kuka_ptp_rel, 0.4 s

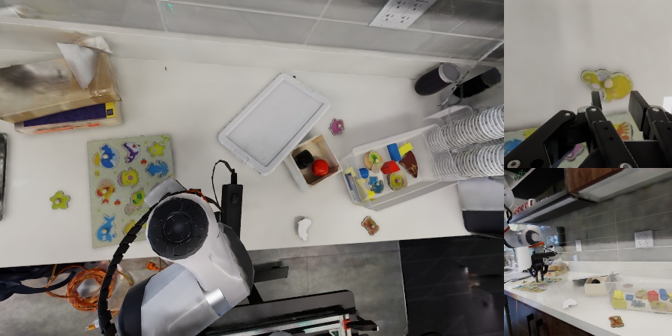R joints 38 4 -10 -138 1 141 -58, 429 244 77, 0 0 -100, -100 6 0, 32. Camera 454 200 700, 16 -17 -97, -4 -99 17

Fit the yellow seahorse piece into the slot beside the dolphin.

PTP_REL {A1 -0.43, A2 4.87, A3 0.64, A4 -0.80, A5 1.57, A6 5.58, A7 -1.09}
